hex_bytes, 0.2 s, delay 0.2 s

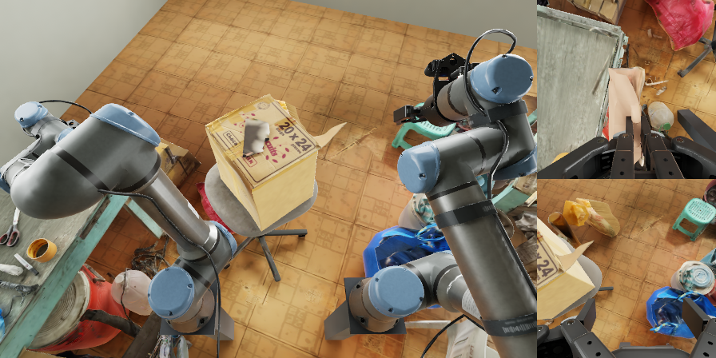R 357 631 530, -1 88 47, 100 1 -1, 87. L -655 956 588, 0 100 0, 100 0 -10, 9. Camera 1173, -2 86 50, 100 2 0

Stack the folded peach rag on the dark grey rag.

80080080080080080001188F9F96D68008007E0FFF
